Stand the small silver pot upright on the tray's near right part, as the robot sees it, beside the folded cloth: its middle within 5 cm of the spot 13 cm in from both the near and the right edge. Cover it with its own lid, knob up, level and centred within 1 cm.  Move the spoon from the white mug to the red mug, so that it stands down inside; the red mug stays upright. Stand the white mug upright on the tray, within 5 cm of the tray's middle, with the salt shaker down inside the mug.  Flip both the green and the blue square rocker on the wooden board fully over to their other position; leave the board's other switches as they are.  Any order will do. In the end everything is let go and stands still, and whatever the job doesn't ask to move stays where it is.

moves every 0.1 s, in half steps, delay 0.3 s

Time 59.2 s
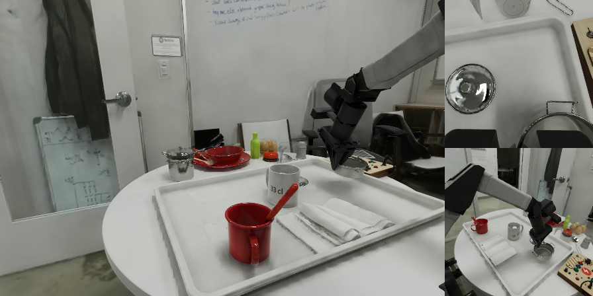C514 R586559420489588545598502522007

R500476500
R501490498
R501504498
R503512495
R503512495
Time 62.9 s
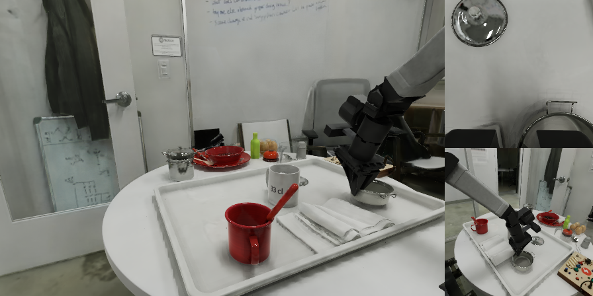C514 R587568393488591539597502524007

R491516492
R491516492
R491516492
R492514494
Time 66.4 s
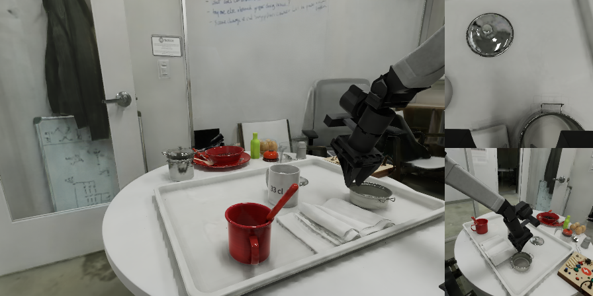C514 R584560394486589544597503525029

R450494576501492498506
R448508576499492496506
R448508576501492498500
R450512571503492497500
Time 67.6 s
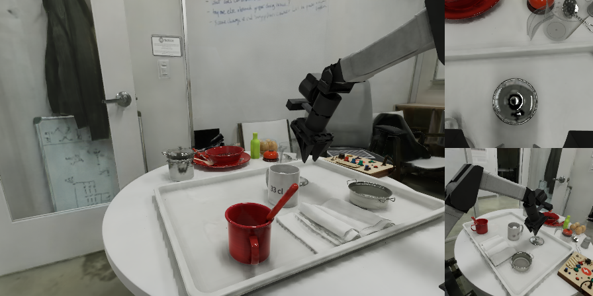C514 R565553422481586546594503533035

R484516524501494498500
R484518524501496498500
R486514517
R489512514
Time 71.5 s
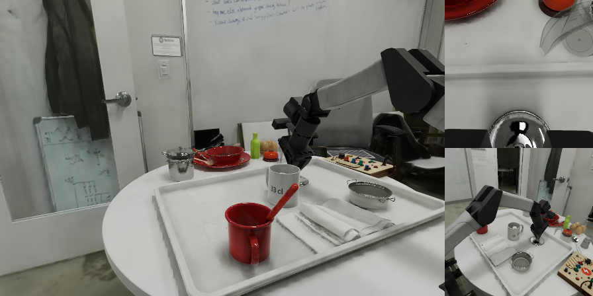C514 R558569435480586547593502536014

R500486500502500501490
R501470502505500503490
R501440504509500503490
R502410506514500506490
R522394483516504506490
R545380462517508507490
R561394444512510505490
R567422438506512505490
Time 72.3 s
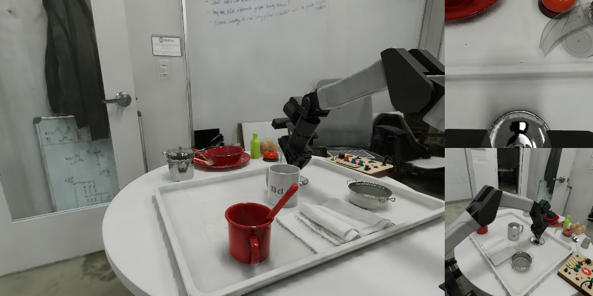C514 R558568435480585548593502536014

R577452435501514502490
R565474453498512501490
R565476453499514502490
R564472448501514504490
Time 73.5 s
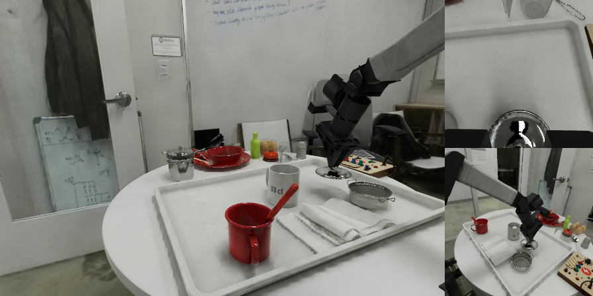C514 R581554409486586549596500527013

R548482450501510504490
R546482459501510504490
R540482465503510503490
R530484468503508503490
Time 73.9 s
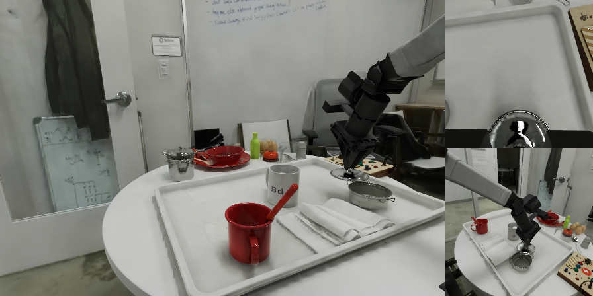C514 R588553402489587549598500522013

R527486471503506503490
R525486474503506503490
R526486475503506503490
R524486476503506503490
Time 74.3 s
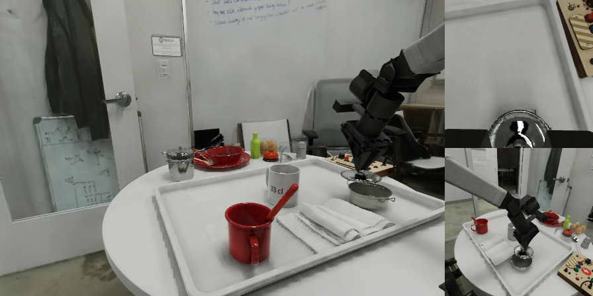C514 R592553398490587548598500519013

R524486476503504503490
R522488477503504503490
R519488480503504503490
R514488483
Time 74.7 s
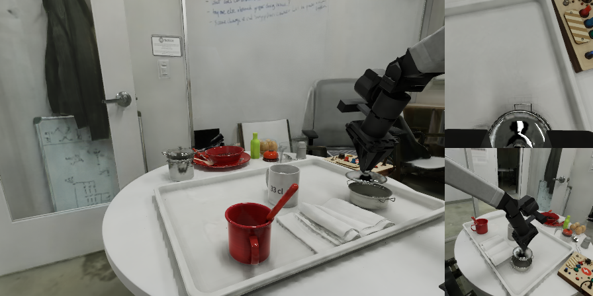C514 R594552396491587548598500518013

R512488486
R512488486
R511488486
R508488491
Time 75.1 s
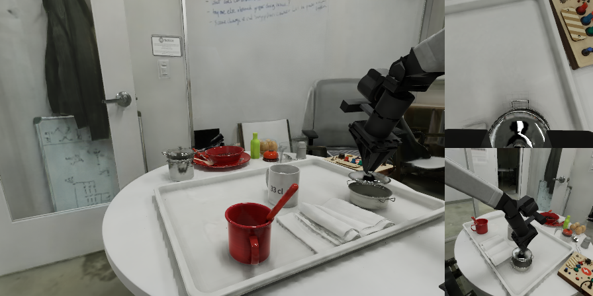C514 R595552395491587548598500517013

R503494495
R501500496
hold
hold
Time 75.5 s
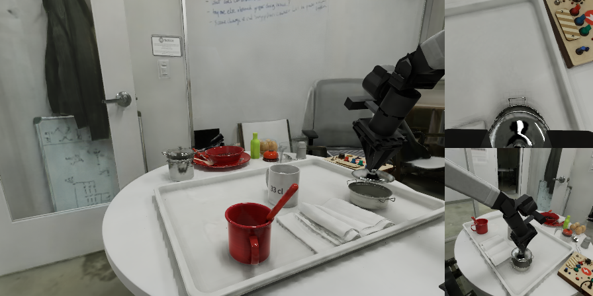C514 R597550394492586550599500516013

hold
hold
hold
hold
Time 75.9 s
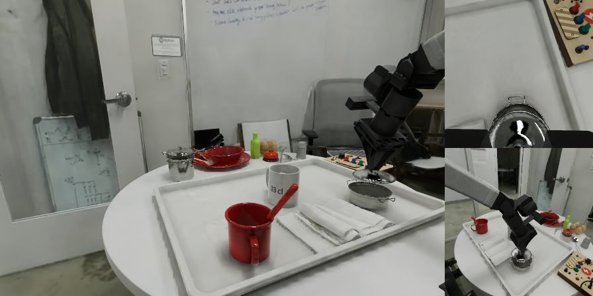C514 R597551394491586550599501516013

R499510504
R500522508
R502532508
R503542503
R502548499491500498490
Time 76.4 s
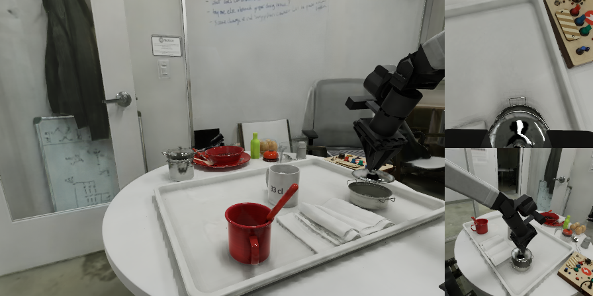C514 R597551395491585552599501516013

R501552496489500499490
R500550494489500499490
R500546494491500498490
R501544496491500498490
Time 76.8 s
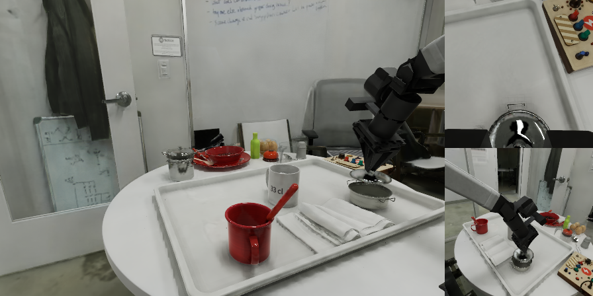C514 R597553397490584553599501516013

R502546493491500498490
R502544493491500498490
R502538491491500498490
R502532493491500498490
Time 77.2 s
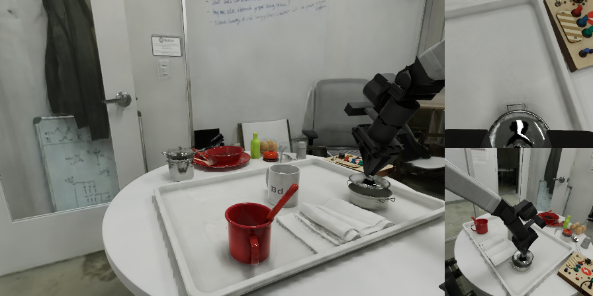C514 R597556397490584553599501516013

R502528493491500498490
R500528494491500498490
R500528494491500498490
R501522496493500498490
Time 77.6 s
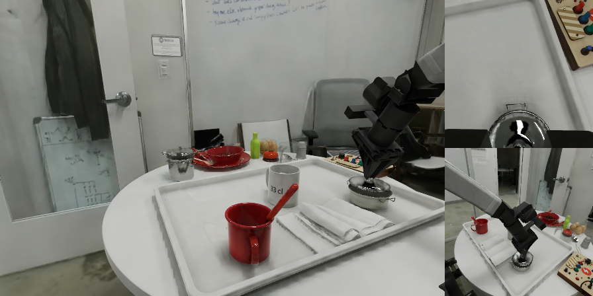C514 R597557397490584553599502516013

R501510498
hold
hold
hold
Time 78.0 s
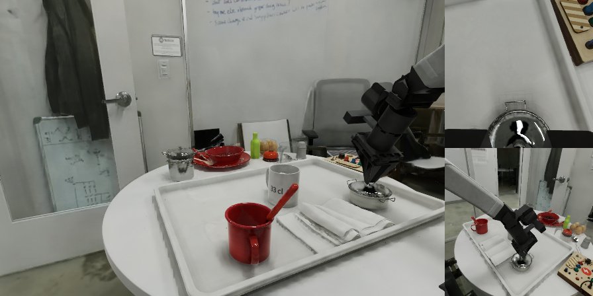C514 R597561396491586550599502516013

R500500500500500500527
R500500500500500500527
R500500500500500500524
hold
hold
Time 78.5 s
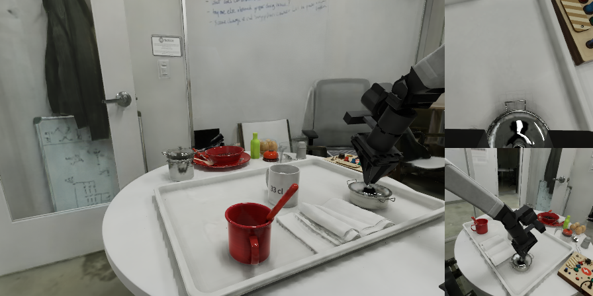C514 R597561396491586550599502516037

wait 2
R499482504504500501500
R500464506509500502500
R499434511520500503500
R497402518528500504500
R514398540531510505493
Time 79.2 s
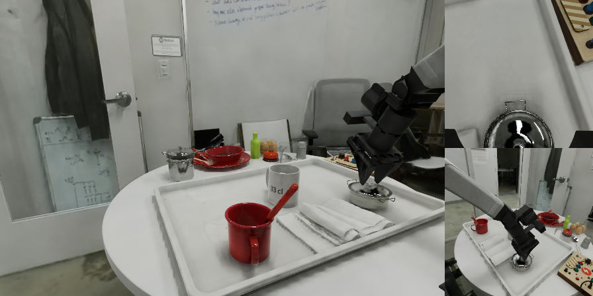C514 R597561396491586550599502516041

R530418558528518504493
R534444559520520504500
R538454572518524505492
R543468581516528504491
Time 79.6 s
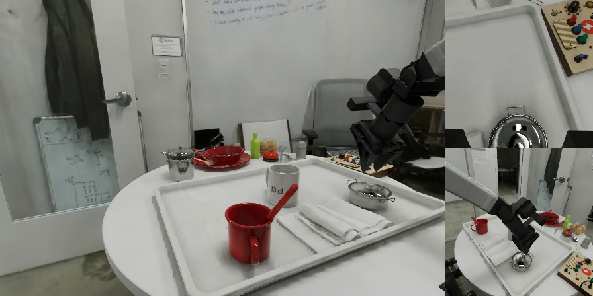C514 R598551399490581558599502514033

R552476589514532504500
R543478568511526503500
R544474570513528502490
R546472578513530502491
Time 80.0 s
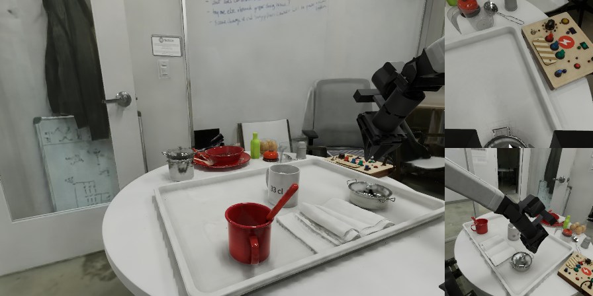C514 R605549409496577563600504502026

R554472590514534504500
R545476568511528503500
R546480563511528503492
R548482569511530503492
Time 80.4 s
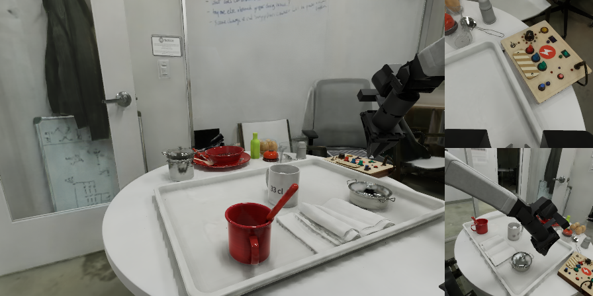C514 R611548419503575566599505489017

R556484581511534503500
R547484561509528502500
R547492561509530502500
R547498567511530503500
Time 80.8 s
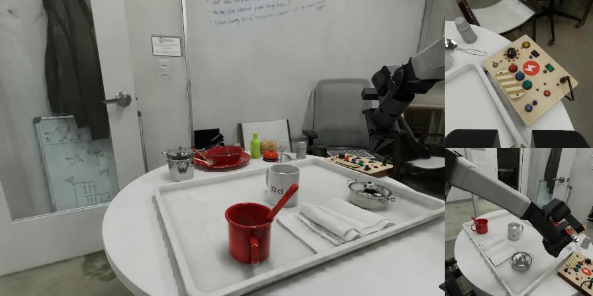C514 R617549428510574567597507479006

R555504578511534503500
R546504557509528502500
R545502553509526502500
R540500551509524502500
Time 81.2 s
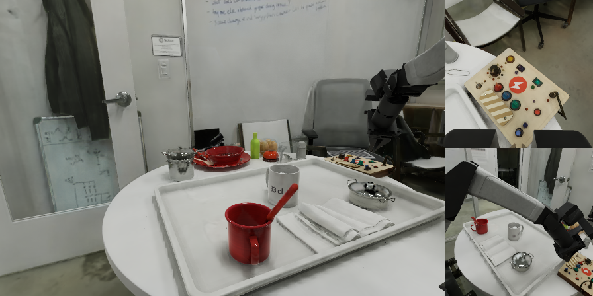C514 R625551439518572567593509465006

R539498555511524501500
R537500545509522502500
R532500538509520502500
R526494532509516502500
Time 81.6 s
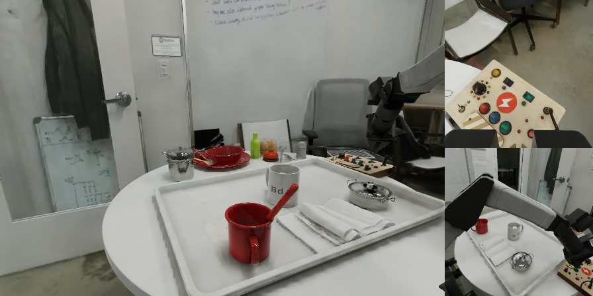C514 R631555446525571565589510455006

R523492529506514500494
R520490525506514500494
R520490525508512500500
R520490523506512500500
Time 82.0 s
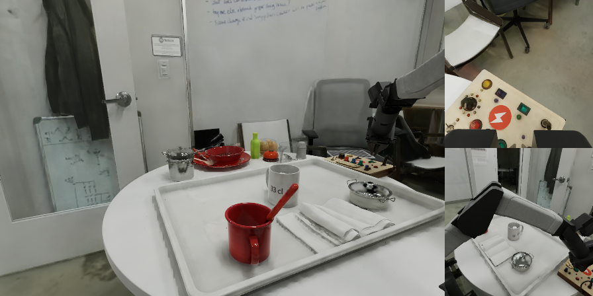C514 R634558450528571564586511449000

R520492525506512500500
R520490523506512500500
R516490518506510498500
R512486513506508498500
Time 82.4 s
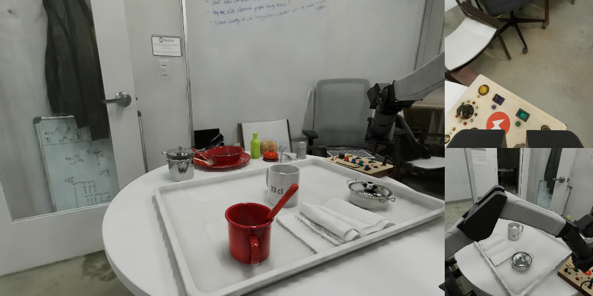C514 R635559452530571564584512447000

R512486511506506498500
R510484512506506498500
R510484512506506498500
R509488508504504499500
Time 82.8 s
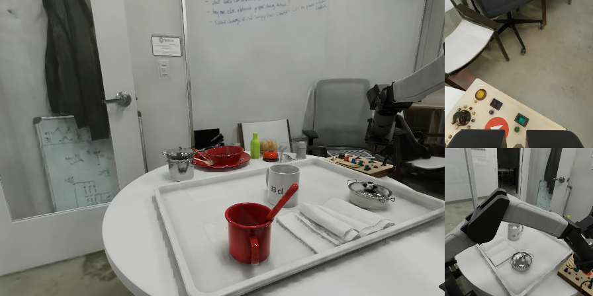C514 R636559453532571563583512445000

R506494505
R504500501
hold
hold
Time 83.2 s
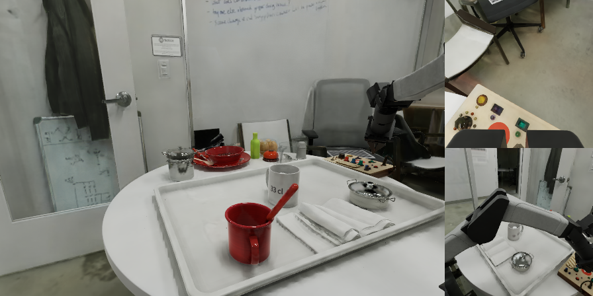C514 R637557455533569564582513444000

hold
hold
hold
R508502514502500499500
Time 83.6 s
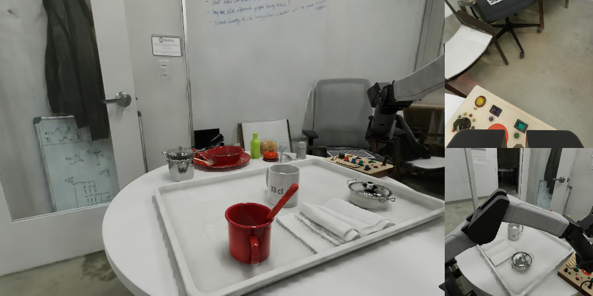C514 R637557454534569564581513443000

R514506527
R516506525
R516510518502500499500
R511510517
R510508520
R507508517
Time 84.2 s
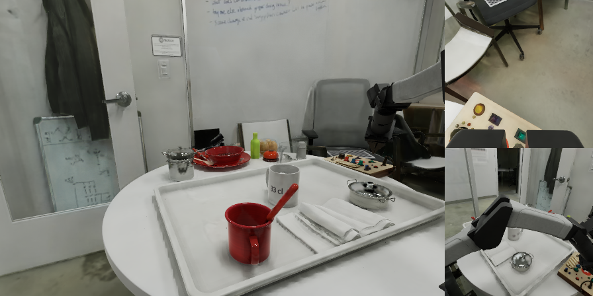C514 R639558458534569564581513443000

R506506513
R502510508
R499512504498498501500
R496516501
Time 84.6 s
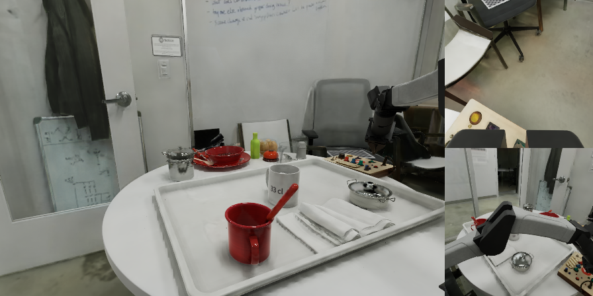C514 R642560461535568564580514442000

R496514499
R496510499
R496508499
R496508499
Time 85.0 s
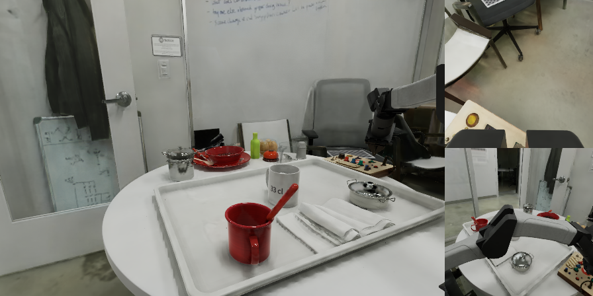C514 R642562461535569564580513441000

R496508499
R496508499
R497510497
R496510495
R496510495
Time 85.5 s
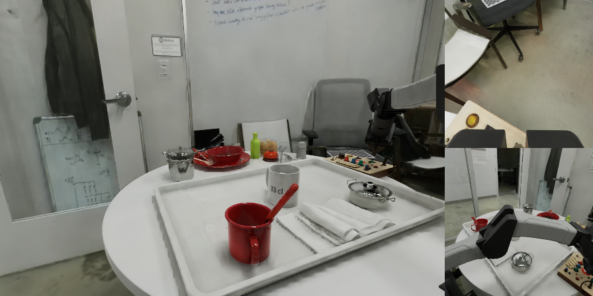C514 R642561462535568564580514442000

R496506495
R497502497
hold
R499494502
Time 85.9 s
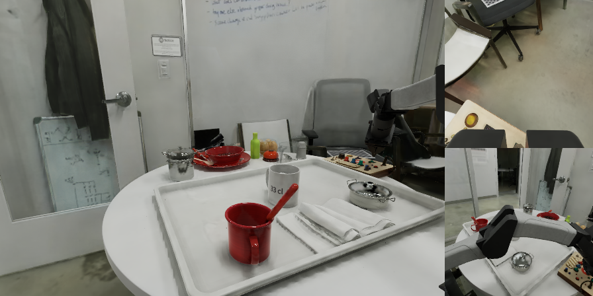C514 R642562462535568564580514442000

R499490502
R499490504
R497496505
R494502508502498501500
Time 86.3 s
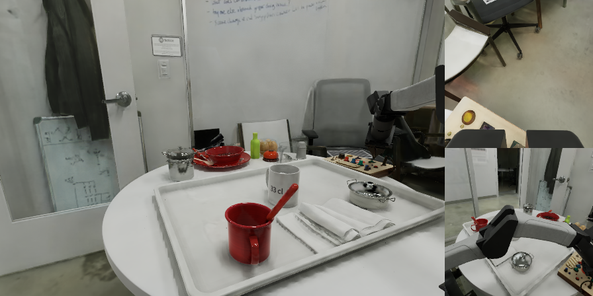C514 R642564461535569563580513442000

R494508508
R494514508501498504500
R495520506
R495526504
R495528506
R497528505499498502500
R497526503
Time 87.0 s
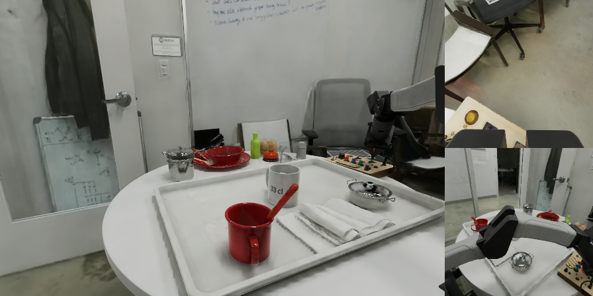C514 R641565461533569564581514443000

R497522503
R499520502
R499520502
R499520502
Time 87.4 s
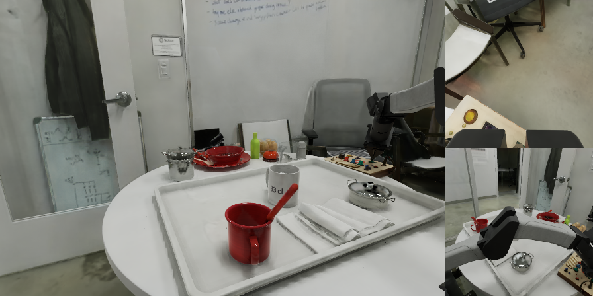C514 R641566462533569564581514443000

R499520502
R499520502
R498518501
R499516498
R499516496
R499516496
R501516496
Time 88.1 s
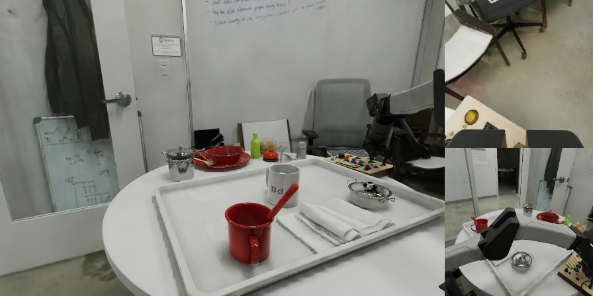C514 R641566463532569565581515444000

R501514496
R500514494
R500514494
R500514494
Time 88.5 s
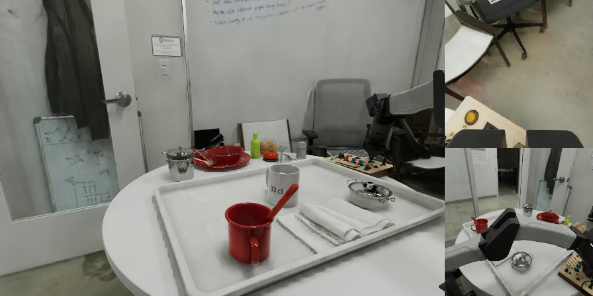C514 R641566463532569565581515444000

R500514494
R500514494
R501504496
R499494498500500500500
R500478500504500499500
R501464502506500498500
R501456502506500498500
R501448502508500498500
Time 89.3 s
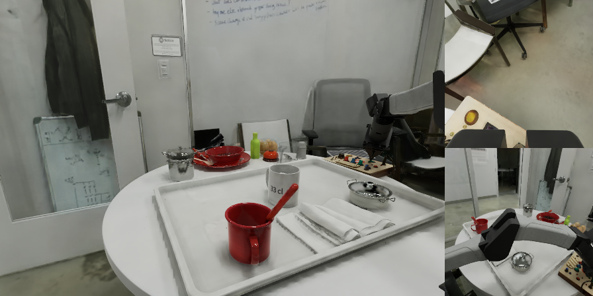C514 R641566463532568565581515444000

R501448502508500498500
R501448502506502498500
R501448502506502498500
R501446502508500498500
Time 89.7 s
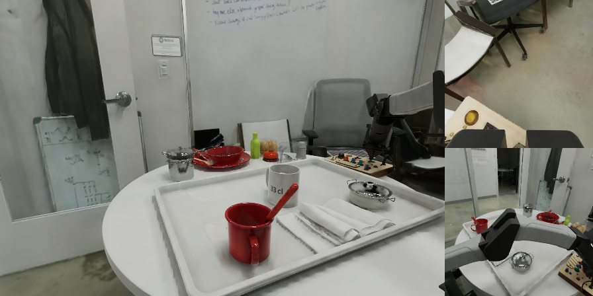C514 R641566463532568566581516444000

R501446504508500498500
R501448502508500498500
R501448504508502498500
R501450504508502498500
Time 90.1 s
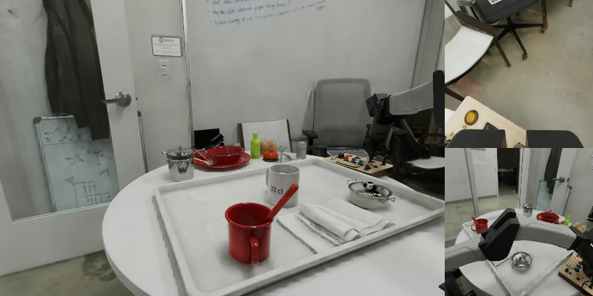C514 R641566463532568566581515444000

R502450508508500500500
R501450510510500499500
R502452512510500499500
R502460512510500497500
